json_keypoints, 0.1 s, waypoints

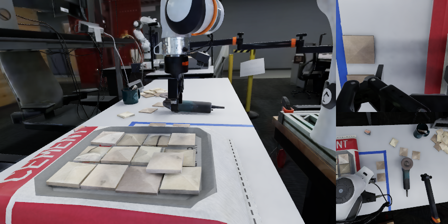R 421 -118 123, 2 1 -100, -1 100 1, 89. Camera 307 488 310, 22 -92 -31, -97 -22 -6
{"arm": {"points": [418.1, -119.9, 243.0, 421.1, -172.7, 122.3, 420.3, -64.2, 123.7]}}

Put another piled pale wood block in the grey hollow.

{"arm": {"points": [429.1, -194.4, 218.2, 431.8, -248.4, 98.1, 425.9, -140.0, 98.4]}}
